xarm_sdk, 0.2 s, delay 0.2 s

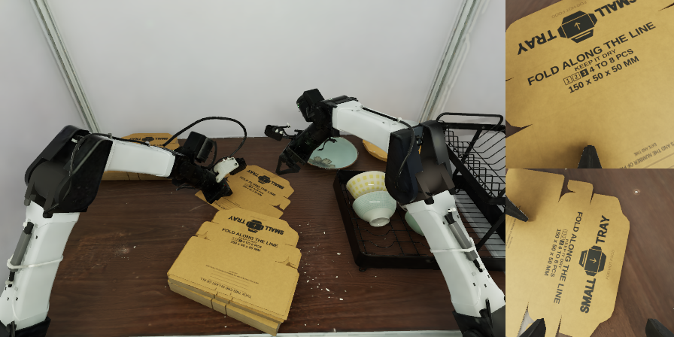R 504 -98 84, 18 52 -83, 90 -42 -6, 79. L 455 69 16, 34 -53 -78, -89 -45 -9, 0. Camera -191 -15 654, 76 1 -65, 0 -100 -2
right.set_servo_cartesian([504.2, -97.8, 84.1, -175.6, -33.5, 62.6])
right.set_gripper_position(716)
left.set_servo_cartesian([455.2, 68.7, 16.0, -173.7, -38.3, -67.3])
left.set_gripper_position(0)

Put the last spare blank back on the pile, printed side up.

right.set_servo_cartesian([506.7, -108.7, 38.6, -173.5, -31.2, 62.9])
right.set_gripper_position(726)
left.set_servo_cartesian([443.3, 57.9, 12.9, -174.1, -39.1, -70.2])
